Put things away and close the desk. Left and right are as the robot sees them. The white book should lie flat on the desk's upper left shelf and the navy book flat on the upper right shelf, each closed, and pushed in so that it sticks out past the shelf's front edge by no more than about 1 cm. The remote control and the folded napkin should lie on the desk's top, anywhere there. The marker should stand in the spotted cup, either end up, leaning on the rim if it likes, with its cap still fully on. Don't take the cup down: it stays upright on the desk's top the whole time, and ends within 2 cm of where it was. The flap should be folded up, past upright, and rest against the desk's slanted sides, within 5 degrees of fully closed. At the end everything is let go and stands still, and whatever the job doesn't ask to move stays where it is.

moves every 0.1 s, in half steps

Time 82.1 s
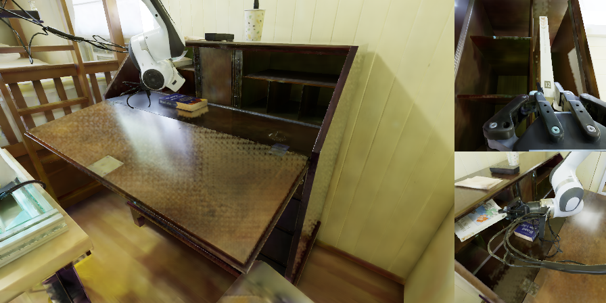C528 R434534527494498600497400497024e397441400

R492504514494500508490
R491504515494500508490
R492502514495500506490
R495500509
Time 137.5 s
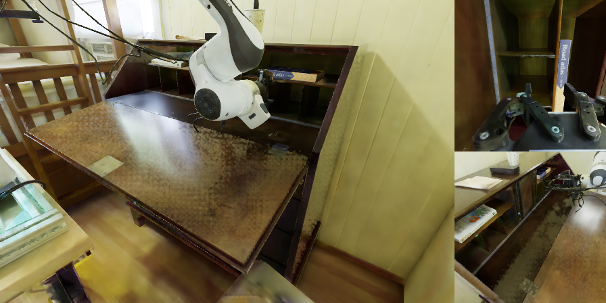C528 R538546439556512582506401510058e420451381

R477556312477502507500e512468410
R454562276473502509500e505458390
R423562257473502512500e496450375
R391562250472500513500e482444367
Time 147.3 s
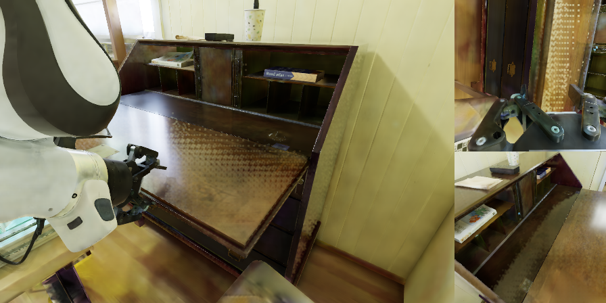C528 R463576350531558575522419553071e401430329

R521340534511498496500
R522360537511498496500
R525346542511498496500
R530334546511498496500
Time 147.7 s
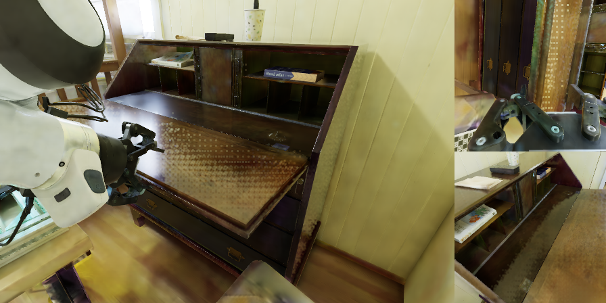C528 R463564350532559575523419554071e392423335

R530354546511498496500
R534342554507498498500
R533368551507498498500
R539354558504498498500
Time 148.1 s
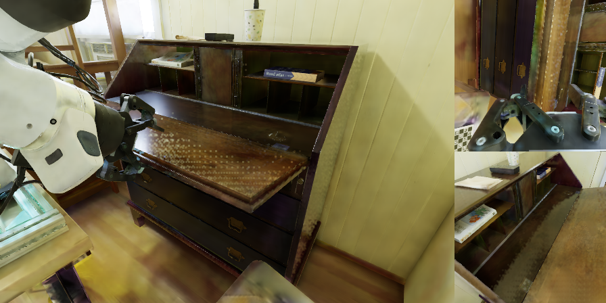C528 R464554351532560574524420555072e384419341

R535374555505498496500
R541360565503498500500
R539380561
R546364568500498500500
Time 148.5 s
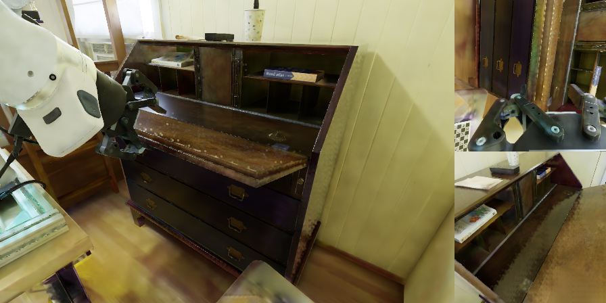C528 R466544354531562572525422557072e374416347

R553354579497498500500
R549370574
R556360584497498500500
R551384575
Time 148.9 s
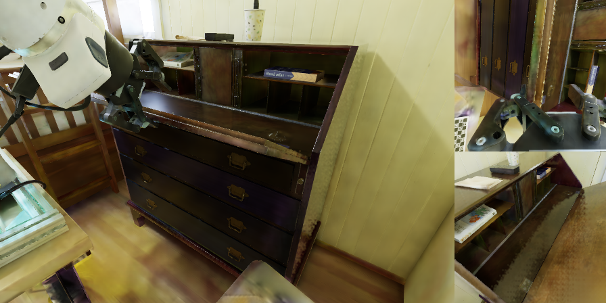C528 R468534357531566569527425560072e366414353

R544404567
R539424558507498498500
R533438551508498499500
R532444547508498499500
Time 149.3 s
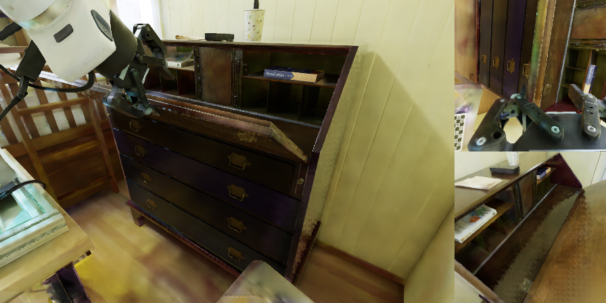C528 R470530359531567568526426561072e362414355

R532446547508498499500
R532446547508498499500
R532446547508498499500
R540422559495502506462
R549398571481506511462
R563374595472508516465
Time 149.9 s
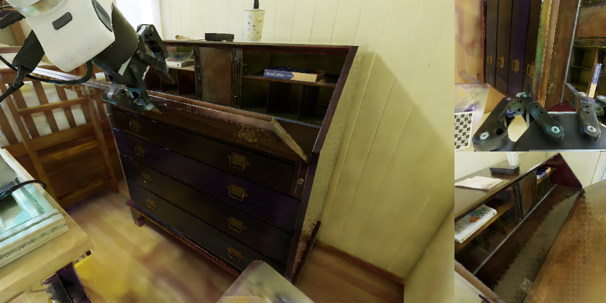C528 R470530358530571564530429564058e361414356

R564378600480506510475
R557394595490502503485
R561400604489504504495
R565408612483506512500
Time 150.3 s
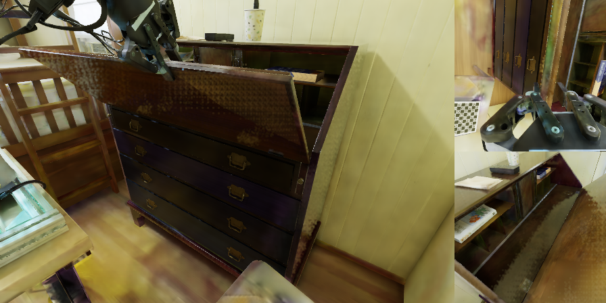C528 R474519364529580553535440572033e353415363

R558422601486504512500
R569412617483506512500
R574414623482508514500
R562428609489506511500
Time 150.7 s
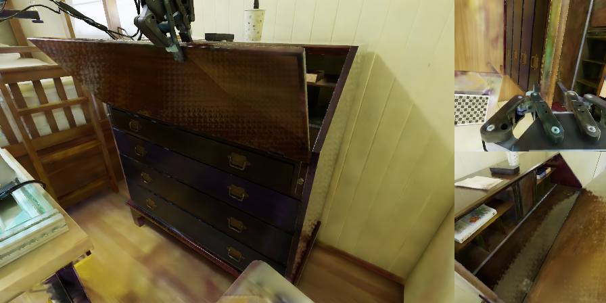C528 R480511372524589539542455578033e352415366

R565430614487506513500
R557442603490504513500
R562444609486506517500
R569440620485506519500
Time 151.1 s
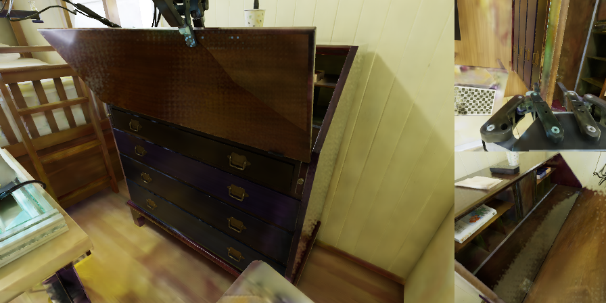C528 R485506379520594526547467582033e355415368

R564446613489504517500
R569446620491504518500
R571450624490506520500
R573454628488506521500
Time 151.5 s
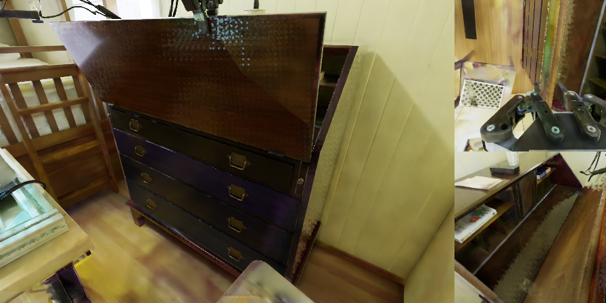C528 R491501387514598512550483585033e364415366

R579456633491508521500
R578460631495508519500
R576466627499508517500
R573474621501508516500
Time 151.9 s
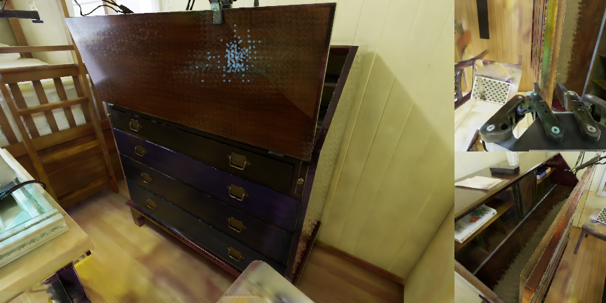C528 R497497398507600500553497585033e380417359

R571480614501508516500
R568486608501508516500
R565492602501508516500
R564498593502510514500
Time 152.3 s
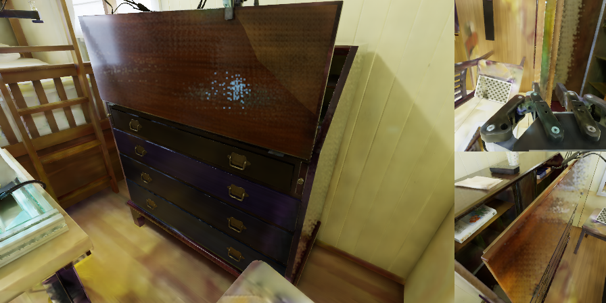C528 R503495409501600493553505584033e397424357

R563506585501510511500
R561514578503508510500
R559518574504508508500
R554522567505508506500
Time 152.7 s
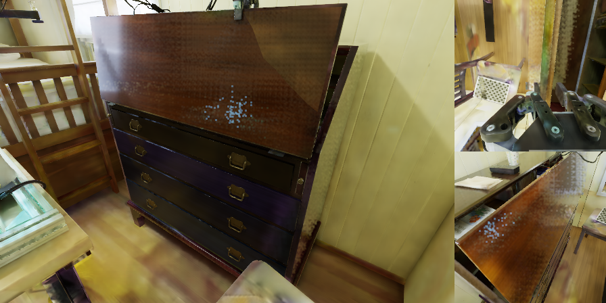C528 R509495418498600492554508584033e409432360

R550524559506508505500
R546524548508508503500
R535520533508508503500
R532516525506508502500
